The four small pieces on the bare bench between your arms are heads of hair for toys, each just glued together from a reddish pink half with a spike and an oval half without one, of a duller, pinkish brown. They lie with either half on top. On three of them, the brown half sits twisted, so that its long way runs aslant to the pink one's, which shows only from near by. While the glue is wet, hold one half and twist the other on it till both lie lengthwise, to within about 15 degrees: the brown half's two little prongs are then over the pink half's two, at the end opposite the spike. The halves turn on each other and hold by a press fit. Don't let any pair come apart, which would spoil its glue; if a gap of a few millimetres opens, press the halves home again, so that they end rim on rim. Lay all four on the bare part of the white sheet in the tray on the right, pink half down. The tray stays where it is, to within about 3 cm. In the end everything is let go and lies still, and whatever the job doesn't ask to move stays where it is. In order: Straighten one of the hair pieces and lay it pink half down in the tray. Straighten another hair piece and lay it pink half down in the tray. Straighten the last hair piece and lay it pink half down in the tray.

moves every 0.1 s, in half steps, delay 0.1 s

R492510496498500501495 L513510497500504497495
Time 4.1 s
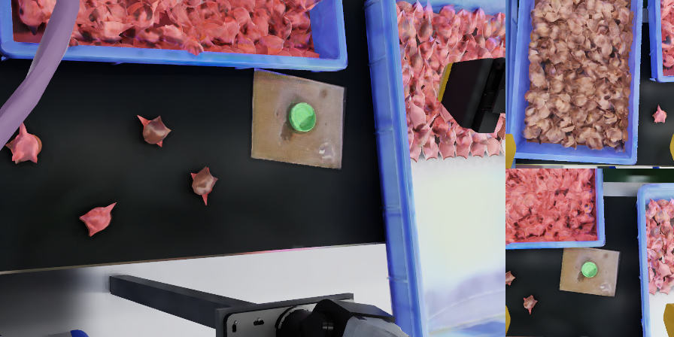C561 R619598285497587549600500505093 L482600280497588547600501504093

R487520493498502504495 L526520495501508494495
R465548481493508511492 L560546486500516480492
R449562474489514516492 L595558482504524466492
R429582464484528522492 L630574475505532445492
R421596460478544527492 L653580475506536429492
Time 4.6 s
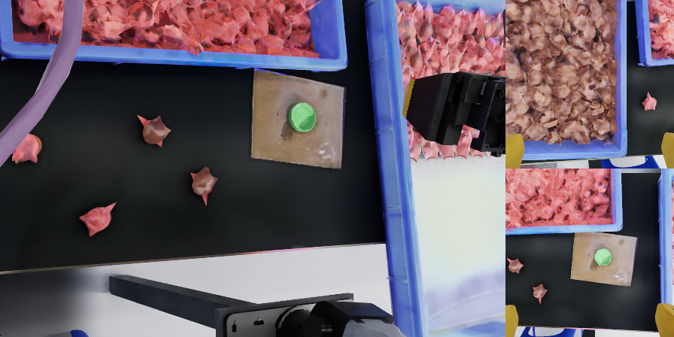C561 R612609281492591540600506505082 L490611277509591541600492497081

R417610458471560528492 L652576481505536428492
R418612460467572526492 L647566487504536431492
R418612463466580519492 L616536499508530448492
R419614464467584510492 L588514503511524461492
R423622466470580503492 L555488508513514475492
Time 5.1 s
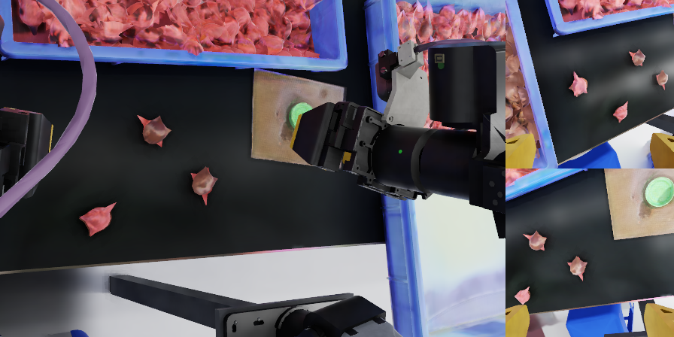C561 R593633269488598518595516474067 L514630271547583530588458479066

R429632471472578496492 L534484504509508483492
R451624482481570492492 L521482501507504487492
R465614494488562491492 L518486497504504489492
R483582508498548494492 L516486495503502490492
R491558512504532495492 L515488493503502490492
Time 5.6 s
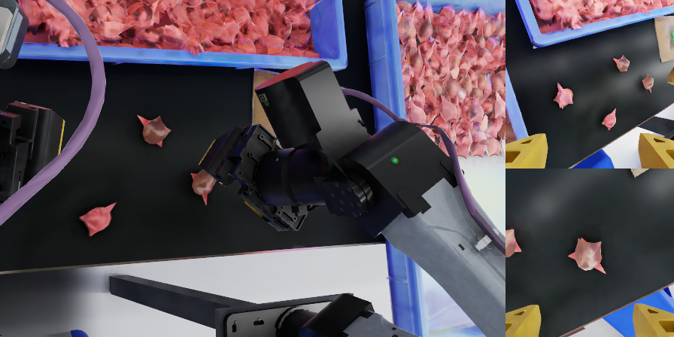C561 R581658262495600501580504440053 L518630273552579532585454474051

R499528511506520498492 L514490495501502492492
R502514506505512496492 L509494495501502494492
R506508501501508494492 L506498498500502497493
R510506497498506494495
R511506494498504494500
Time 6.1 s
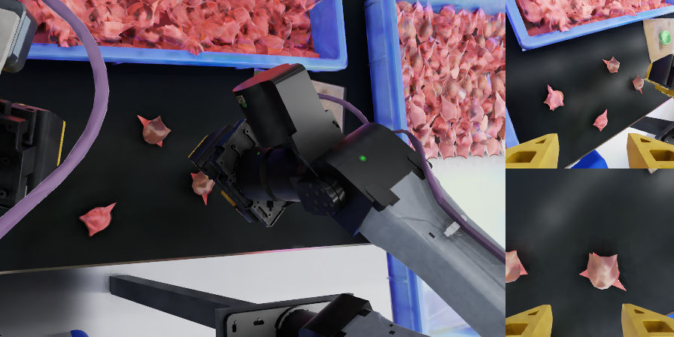C561 R579663265494600505574508433039 L519628272556577532583451473038

R511506491497504492500
R511506491497502492500
R509506493496502495500
R507504492
R505502494
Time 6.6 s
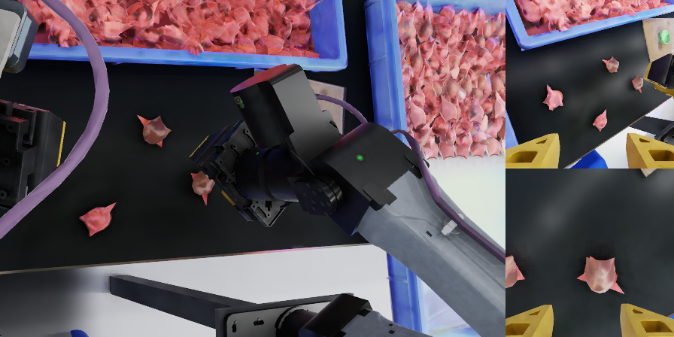C561 R579664265496600505573506432038 L520628272556576532583451473037

R504500495
R504500495
R504500495
R504500495
R502500496
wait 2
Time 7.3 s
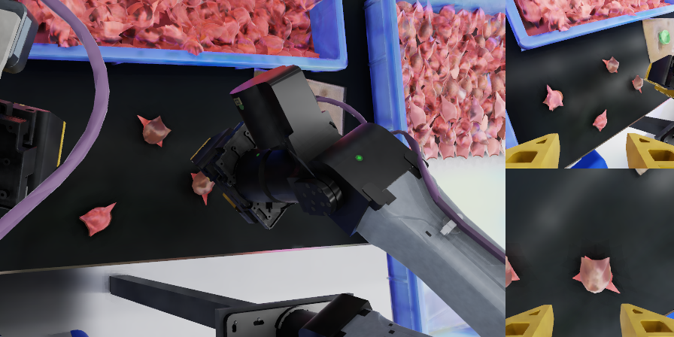C561 R580664264497600504573505431038 L520628272556576532583451473037

hold
hold
R502516499499500498500
R503532498495498496500
R502542499495498496500
R496540508499498498500
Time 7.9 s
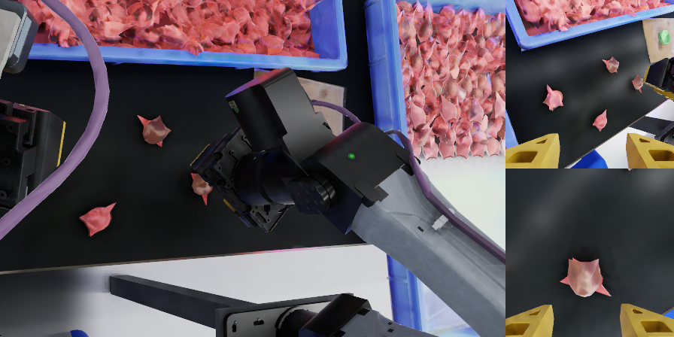C561 R581667262500600499573500431038 L520628272556576532583451473037

R491530515
R489524519505498504500
R489516519505498504500
R491512517505498504500
R493508513505498504500
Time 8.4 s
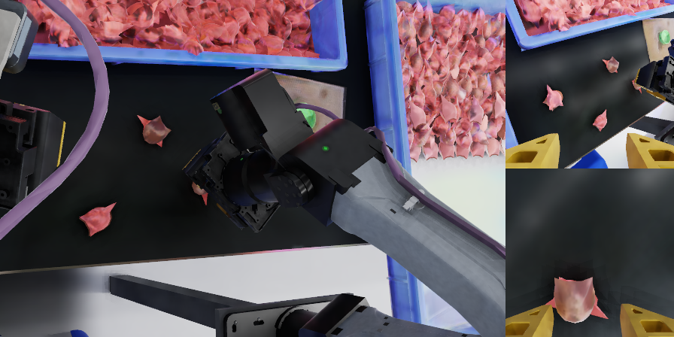C561 R581672261502600496573496431038 L520628272556576532583451473037

R493504513505498504500
R491502512505498504500
R491502512505498504500
R491502512505498504500
R493502511
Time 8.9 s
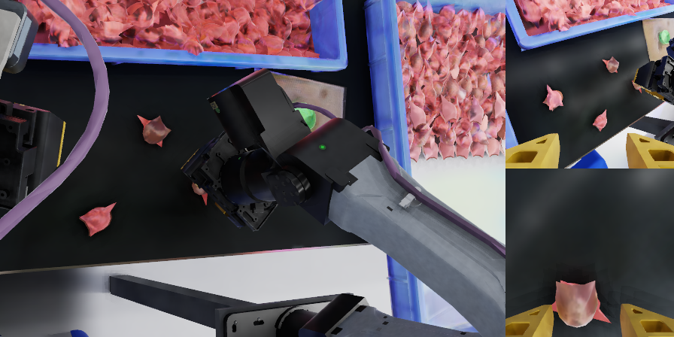C561 R581673262501600497573497431038 L520628272556576532583451473037

R496502508
R498500504
hold
hold
hold
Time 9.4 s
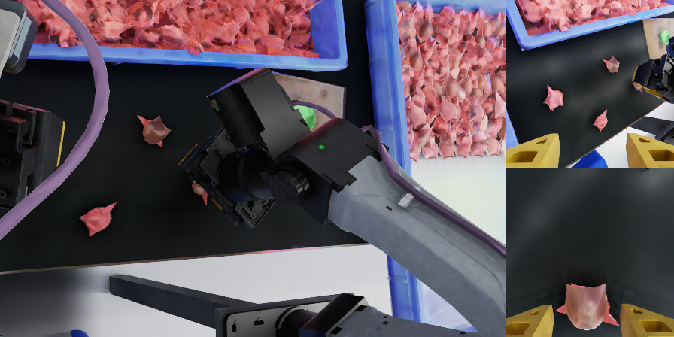C561 R580673263500600499573499431038 L519628272556577532583451473037

R500500500500498500495
R500500500500498500495
R500500500500498500492
R500500500500500500492
R500500500500500500492
R500500500500500500492
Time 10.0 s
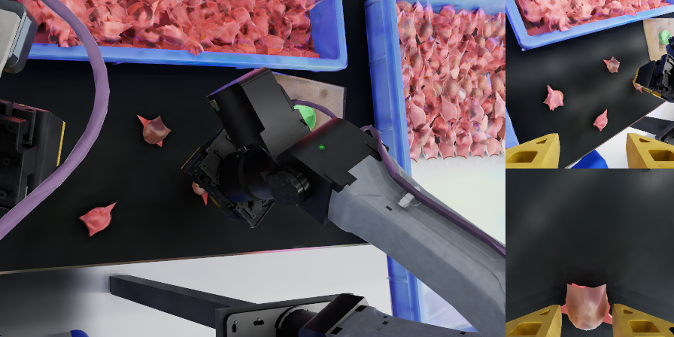C561 R580673263500600499573499432026 L519628272556577532583451473037

R500500500500500500492
R500500500500500500492
R500500500500500500495
R500500500500500500495
R500500500500500500506 L504498502504504499500
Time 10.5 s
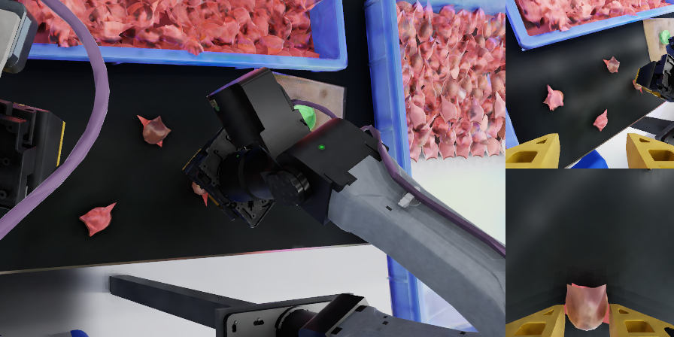C561 R580673263500600499573499432024 L519628272556577532583451473037

L508498504509506498500
R500484500 L517496509525516496500
R500470500 L525496513539524492500
R497432502511494527500 L535490519560538489500
R494392505523488553500 L542482525576546487500
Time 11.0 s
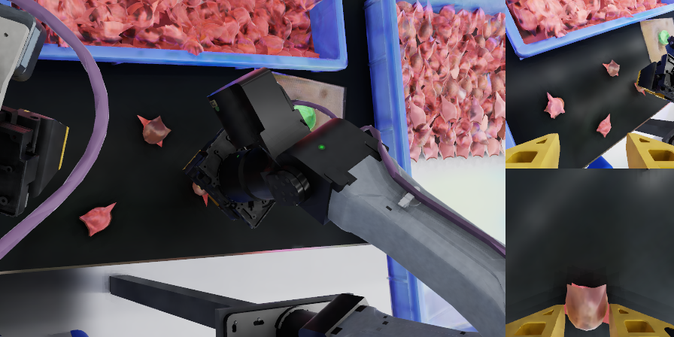C561 R581672263500600499574499432024 L521630272558573536581454464037

R481368512549474579500 L546474530591554487500
R474374502560458587500 L547468532603558489500
R458396502575440581500 L547462532609560491500
R445400520592430573500 L545456531613560493500
R433396534609422562500 L542452528616558496500
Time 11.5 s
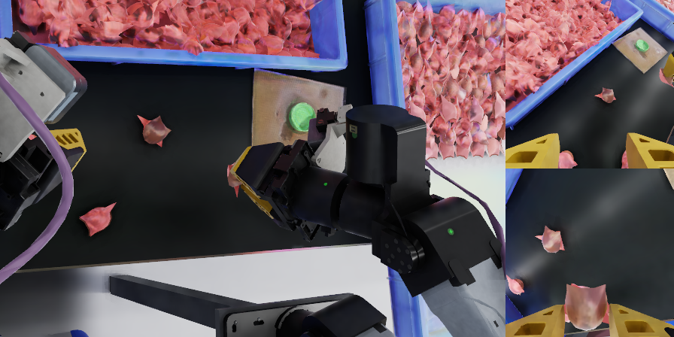C561 R582654264458587528571550450024 L528631275574549546563476426037

R430388544623418554500 L541452524617558498500
R428384551634416543500 L540456519617558500500
R431378551642416536500 L539460515616558503500
R430372550649414529500 L542462508619558504500
R433368547655412524500 L541462504619558504500
